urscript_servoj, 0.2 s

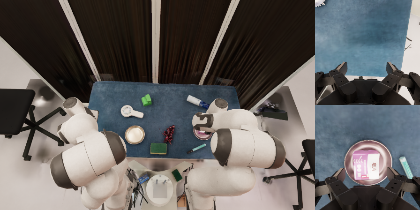R joints -4 -2 -5 -160 -1 158 40, 375 -313 80, 0 -1 -100, -100 6 0, 85. L joints 57 -14 -29 -159 -12 146 84, 330 442 140, 1 0 -100, -100 0 -1, 85. Camera -82 26 1231, 47 0 -88, 2 -100 1
servoj([-0.0699, -0.0290, -0.0951, -2.7908, -0.0220, 2.7611, 0.7031]) # right
rq_move(0) # right
servoj([1.0014, -0.2460, -0.5142, -2.7731, -0.2182, 2.5498, 1.4738]) # left
rq_move(0) # left

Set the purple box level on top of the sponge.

servoj([1.0122, -0.2369, -0.5111, -2.7594, -0.2019, 2.5425, 1.4752]) # left
